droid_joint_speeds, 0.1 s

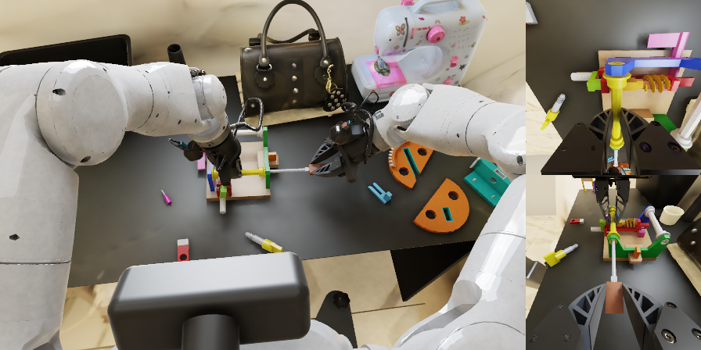R joints 8 -49 -57 -66 74 -22 52, 469 -188 84, 1 70 -71, 100 -2 0, 24. L joints -22 -98 72 -71 80 -7 38, 472 -7 78, 0 -26 -97, 100 -1 0, 14. Camera 0 -27 856, 51 -4 -86, -7 -100 0

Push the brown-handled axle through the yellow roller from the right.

[0.01, -0.15, 0.06, -0.16, 0.02, 0.16, -0.22, 1.00, 0.00, 0.00, 0.00, 0.00, 0.00, 0.00, 0.00, 1.00]
